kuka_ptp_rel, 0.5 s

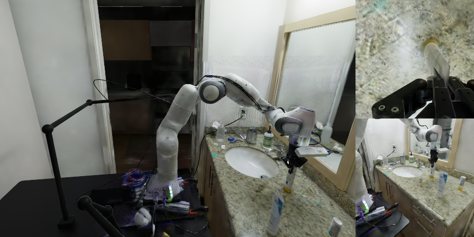R joints -2 26 -12 -99 7 124 -103, 645 -142 121, 0 0 -100, -100 10 0, 3. Camera -60 -880 704, 13 94 -33, 99 -13 0

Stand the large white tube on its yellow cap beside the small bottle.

PTP_REL {A1 -2.04, A2 -1.53, A3 -0.53, A4 2.61, A5 -0.41, A6 -4.13, A7 -2.02}
GRIP(0.3)
